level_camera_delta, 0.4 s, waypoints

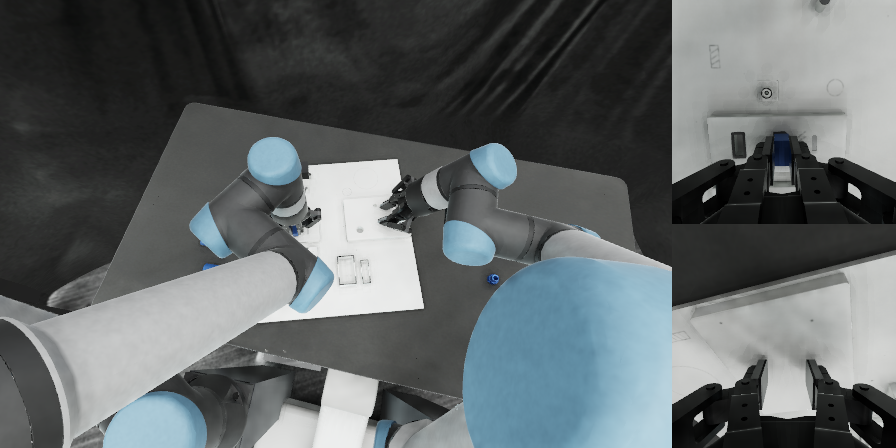R 117 716 316, -49 87 9, -18 0 -98, 30. L -94 719 279, 0 100 0, 100 0 8, 11. Camera 758, 0 93 37, 100 0 0

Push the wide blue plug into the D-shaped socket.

R500500500500500500501 L500499500500500500515
